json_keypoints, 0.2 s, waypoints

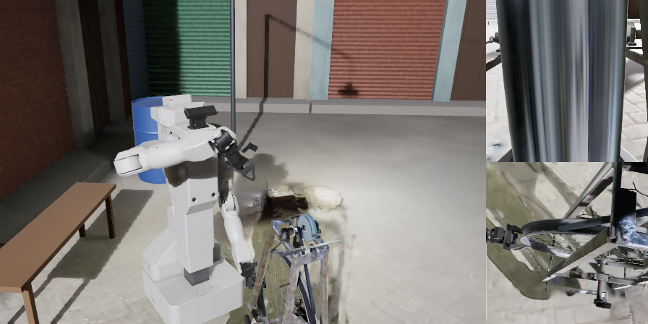R 636 -48 1163, 4 56 -83, 100 -7 0, 89. L 494 135 436, 97 -21 13, -21 -98 -1, 48. Base. Head 0 41. Camera 2045 -983 1840, -79 51 -34, 54 84 0
{"right": {"points": [631.6, -114.5, 1262.2, 581.6, -43.8, 1162.7, 690.8, -51.6, 1162.6]}, "left": {"points": [377.2, 159.4, 420.7, 486.5, 101.2, 435.5, 500.7, 168.0, 436.0]}, "base": [0.0, 0.0, 0.000], "head": [0.000, 0.715]}

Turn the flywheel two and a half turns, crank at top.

{"right": {"points": [631.6, -114.6, 1262.3, 581.4, -43.8, 1162.8, 691.1, -51.7, 1162.6]}, "left": {"points": [377.4, 158.6, 421.4, 487.9, 107.0, 436.3, 499.3, 159.0, 436.7]}}
